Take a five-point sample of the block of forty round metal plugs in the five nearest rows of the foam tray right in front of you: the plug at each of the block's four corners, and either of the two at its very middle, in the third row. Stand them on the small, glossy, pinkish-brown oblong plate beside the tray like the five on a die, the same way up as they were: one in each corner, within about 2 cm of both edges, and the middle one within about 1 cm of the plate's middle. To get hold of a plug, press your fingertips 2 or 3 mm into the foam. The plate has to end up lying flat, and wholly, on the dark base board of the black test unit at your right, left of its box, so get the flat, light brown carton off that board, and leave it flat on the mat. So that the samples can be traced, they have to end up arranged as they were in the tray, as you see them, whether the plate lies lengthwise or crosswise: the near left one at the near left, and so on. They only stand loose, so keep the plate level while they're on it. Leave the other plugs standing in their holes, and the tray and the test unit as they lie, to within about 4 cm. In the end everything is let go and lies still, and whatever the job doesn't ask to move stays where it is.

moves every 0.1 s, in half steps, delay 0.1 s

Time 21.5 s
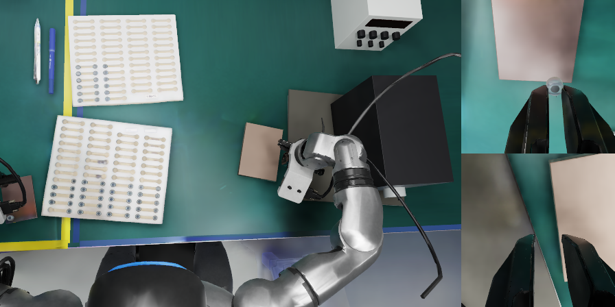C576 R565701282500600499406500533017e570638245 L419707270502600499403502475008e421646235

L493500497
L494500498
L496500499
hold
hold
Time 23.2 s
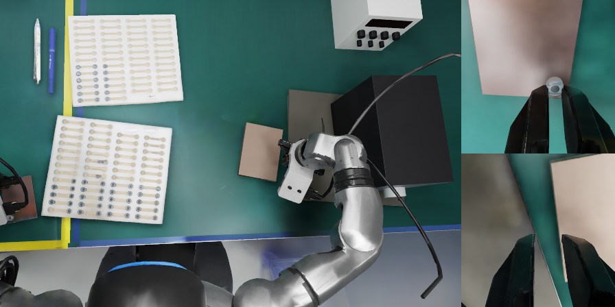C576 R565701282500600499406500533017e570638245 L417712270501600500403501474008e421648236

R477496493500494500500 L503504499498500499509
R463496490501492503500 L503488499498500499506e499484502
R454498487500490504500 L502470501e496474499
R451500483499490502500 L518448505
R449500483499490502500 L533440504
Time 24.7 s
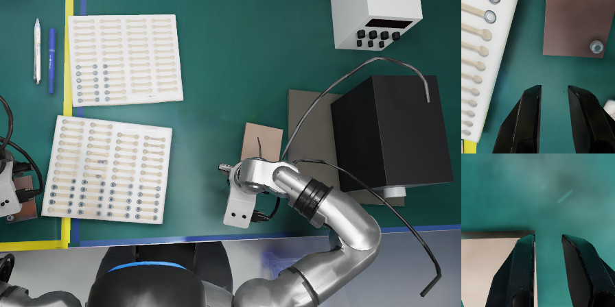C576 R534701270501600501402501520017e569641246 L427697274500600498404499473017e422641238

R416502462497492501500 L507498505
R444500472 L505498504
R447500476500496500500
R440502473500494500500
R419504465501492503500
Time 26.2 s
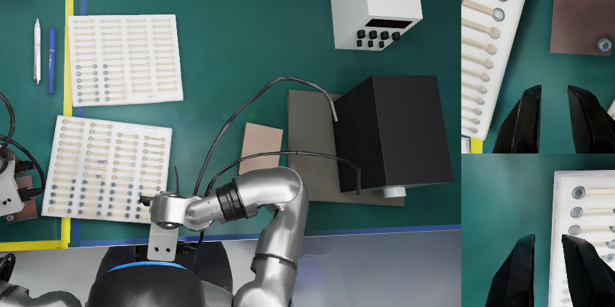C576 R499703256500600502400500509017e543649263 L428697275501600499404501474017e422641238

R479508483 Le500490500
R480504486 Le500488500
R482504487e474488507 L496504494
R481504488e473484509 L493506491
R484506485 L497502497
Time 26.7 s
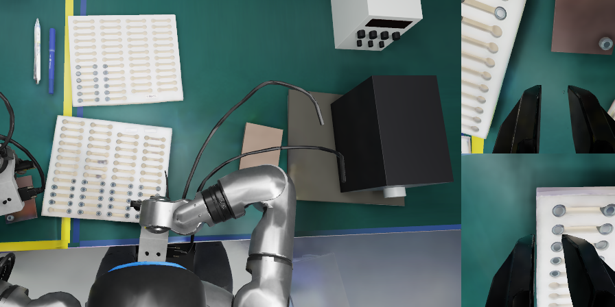C576 R495704255501600502400501509017e538649264 L428697275501600498404501473017e422640239

R489506485
R491502490
R495500492
R493498491
R495498492
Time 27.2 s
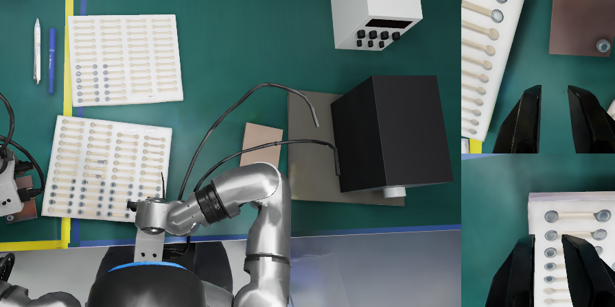C576 R494705254501600501400501509017e535648265 L428697275501600498404501474017e422640238

R495498492
R495498492
R496498494
R497498497
hold
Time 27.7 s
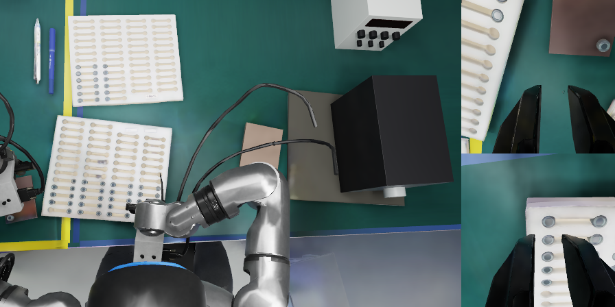C576 R493705253501600500400501509017e535648264 L428697275501600499404501474017e422640238

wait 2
R501510498
R499518497
R499522497
R499520502
R501518503
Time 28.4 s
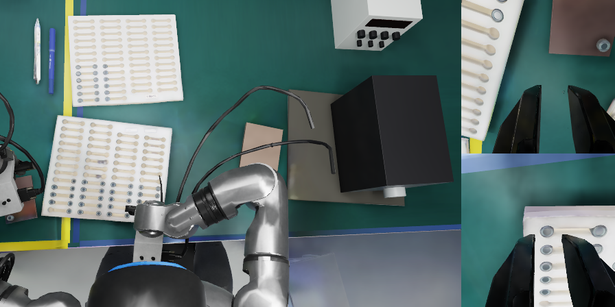C576 R493707252501600499400501508017e534649264 L428697275501600499404501474017e422640238

R501518503
R500518504
R500518504
R501514503
R502508501
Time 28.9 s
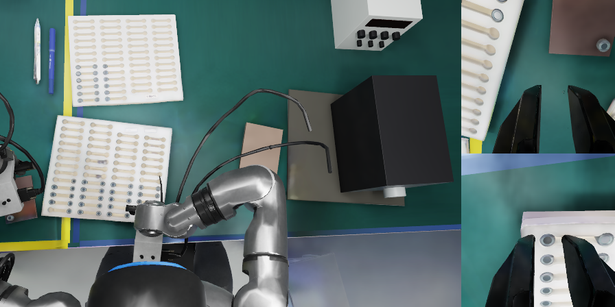C576 R493710252501600499400501509017e534651264 L428697275501600499404501474017e422640238

R502504501
R501504503
R501504503
R501504503
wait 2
R500502500500500500483 L496508488500502500508
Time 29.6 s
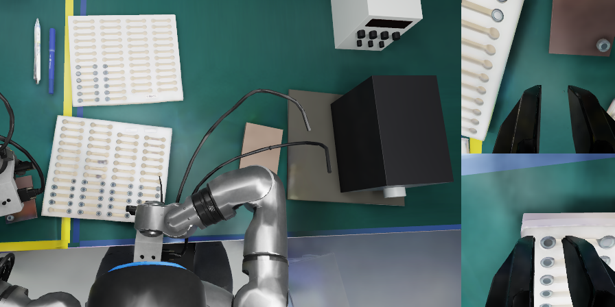C576 R493710252501600499400501508017e534651264 L428697275501600499404501474017e422640238

R500502500500500500483 L490516475500504500508
R498502499499500502492 L487522467500504500513
R498502499499500502492 L491522469502506501509
R498502499499500502492 L491522469502506501513
L491522469502506501509
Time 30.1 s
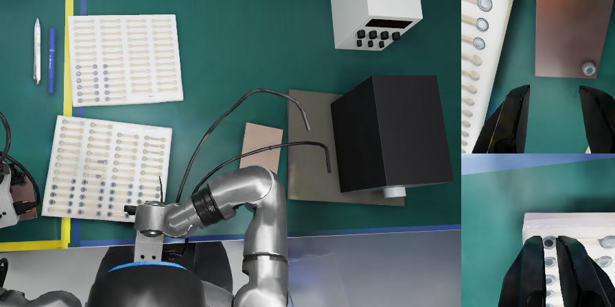C576 R493711252501600500400501508008e534651264 L426701268501600498403501475033e420639234

R498494499 L492522471502504501514
R498488499 L490522475502504501510
R500490500 L495514485502504501505
R500482500 L495514492
R500476500 L498516495
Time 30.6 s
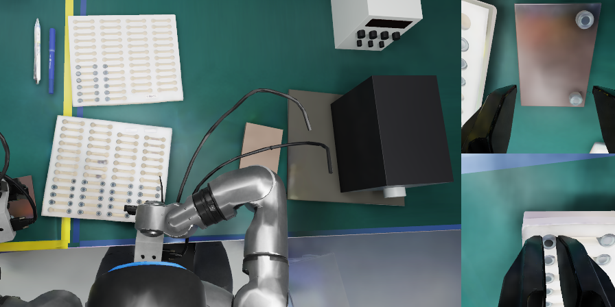C576 R493710253500600500400500508008e534650264 L424705263501600499402501478049e419639229

R498474499 L497520492
R499480497e493478506 L498514495
R501482498e493478506 L498510495
R503482497 L500506496
R505482493 L498504493
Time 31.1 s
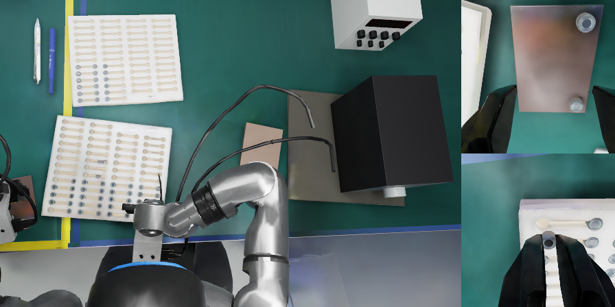C576 R493706253500600500400500508008e534647265 L424707263501600500402501479049e419639229

R501482496 L500504494
R501486498 L498504493
R500490500 L500504496
R502494501
R501494498
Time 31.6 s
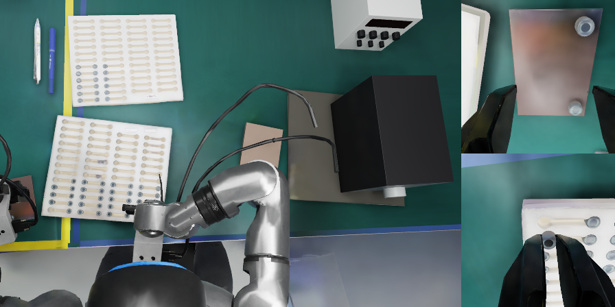C576 R492704253500600500400500508008e534646265 L424708262501600499402500478049e418639229

R503494499
R501494498
R500496500
hold
hold
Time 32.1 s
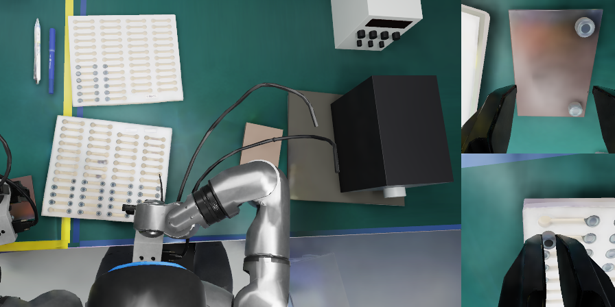C576 R493704253500600499400500508008e534646265 L424708262501600500402500478049e419639229

hold
L500506500500500500524
L503514499500500500524
L500520500500500500514
L499520502
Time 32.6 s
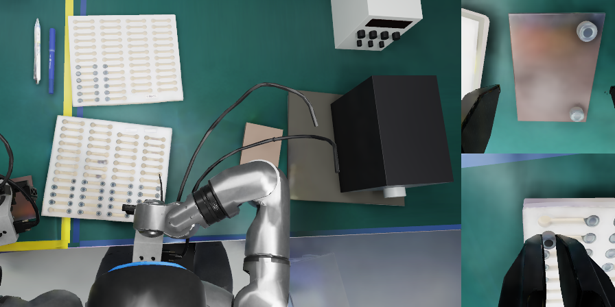C576 R493703253500600499400500508008e534646265 L424709262501600499402500478072e419640229

L497514501
L495512502
L495512502
L497510503
L496508500
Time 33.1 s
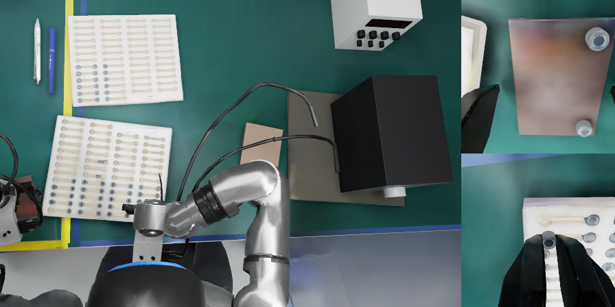C576 R493704253500600499400500508008e534646265 L425713262501600499402501479072e419642230

L496508500
L496508500
L497508501
L496506500
L496506500
